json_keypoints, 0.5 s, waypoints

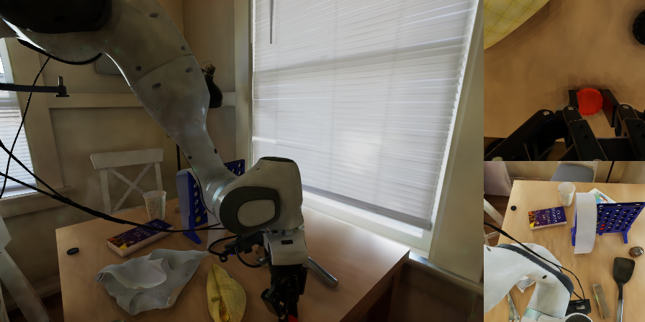R 555 -281 16, 0 -11 -99, 100 0 0, 31. Camera 181 -517 461, 69 69 -23, 70 -71 -1
{"arm": {"points": [555.8, -268.3, 135.0, 530.1, -281.1, 15.7, 580.6, -281.2, 15.6]}}

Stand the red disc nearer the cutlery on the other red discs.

{"arm": {"points": [574.3, -246.2, 237.8, 564.5, -233.3, 118.5, 584.5, -233.4, 118.5]}}
